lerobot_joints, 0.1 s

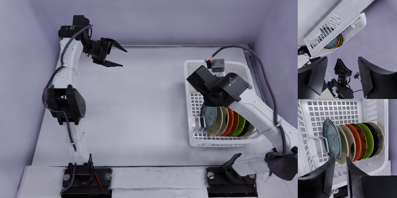R joints 43 78 86 -81 42 38, 240 -213 270, 61 -33 -72, -14 -94 31, 22. L joints -1 121 130 -79 43 -66, 434 159 285, 23 -69 -69, 76 -32 57, 56. Camera -161 48 968, 50 -1 -87, -1 -100 0
{"right_j1.pos": 42.5, "right_j2.pos": 77.6, "right_j3.pos": 85.7, "right_j4.pos": -80.7, "right_j5.pos": 41.7, "right_j6.pos": 38.1, "right_grip.pos": 24, "left_j1.pos": -1.1, "left_j2.pos": 120.5, "left_j3.pos": 129.6, "left_j4.pos": -79.1, "left_j5.pos": 43.4, "left_j6.pos": -65.7, "left_grip.pos": 61}

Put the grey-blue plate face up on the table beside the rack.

{"right_j1.pos": 44.2, "right_j2.pos": 78.3, "right_j3.pos": 81.0, "right_j4.pos": -80.4, "right_j5.pos": 41.9, "right_j6.pos": 42.4, "right_grip.pos": 24, "left_j1.pos": -1.1, "left_j2.pos": 120.5, "left_j3.pos": 129.6, "left_j4.pos": -79.1, "left_j5.pos": 43.4, "left_j6.pos": -65.7, "left_grip.pos": 60}
